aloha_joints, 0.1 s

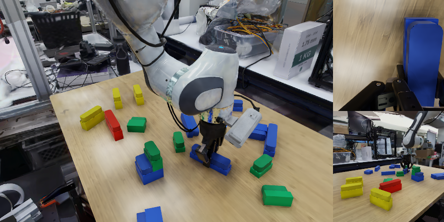R joints -16 31 10 -121 -8 152 -108, 570 -56 16, 0 0 -100, -96 -30 0, 32. Camera 222 -383 512, 44 71 -56, 83 -55 -5
[-0.271, 0.535, 0.166, -2.111, -0.140, 2.648, -1.890, 0.36]

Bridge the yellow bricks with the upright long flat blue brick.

[-0.280, 0.501, 0.175, -2.120, -0.133, 2.622, -1.897, 0.00]
